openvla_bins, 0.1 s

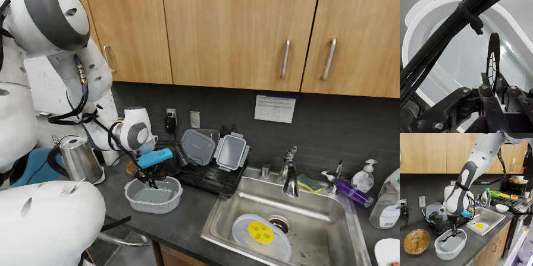R -212 221 848, 8 91 40, -81 29 -50, 14. Camera 820, -5 -88 -47

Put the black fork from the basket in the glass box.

130 129 127 127 125 127 1
